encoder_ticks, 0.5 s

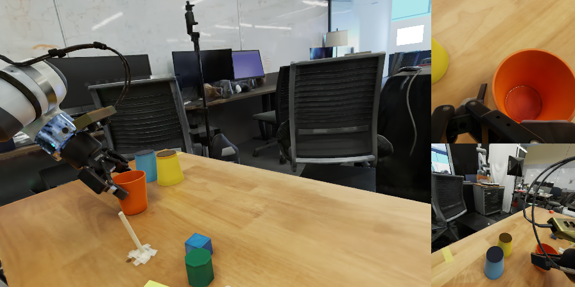R joints 1 19 23 -141 -93 137 -34, 486 116 54, 52 -43 -74, -64 -77 0, 88. Camera 299 -441 291, 60 75 -27, 75 -65 -12
2063,2261,2305,444,986,3607,1656,88

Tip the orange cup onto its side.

2064,2257,2303,440,980,3610,1664,48
